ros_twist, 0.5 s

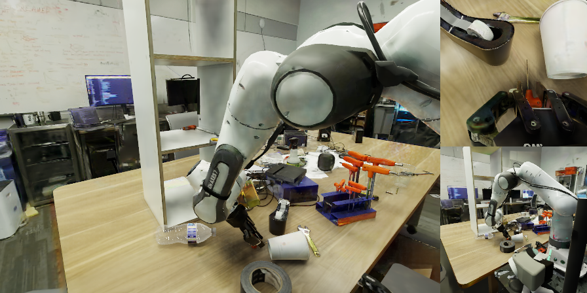R 523 -28 15, -35 -53 -77, -83 56 0, 26. Camera 86 453 536, 78 -56 -28, -59 -81 0

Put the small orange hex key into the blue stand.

twist: {linear: {x: 0.000, y: 0.001, z: 0.011}, angular: {x: -0.01, y: -0.01, z: 0.00}}
gripper: {position: 0.000}
